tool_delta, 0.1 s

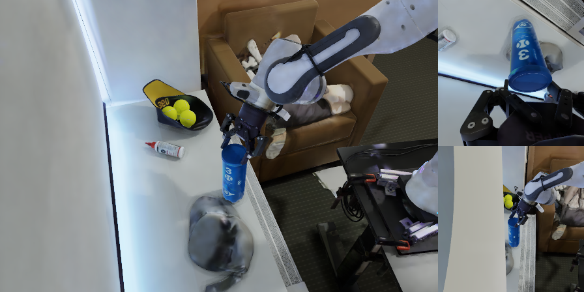R 41 756 628, -39 84 -37, 69 0 -73, 77. Camera 973, 0 75 66, 100 0 0

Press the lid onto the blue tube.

R499501497500500500460
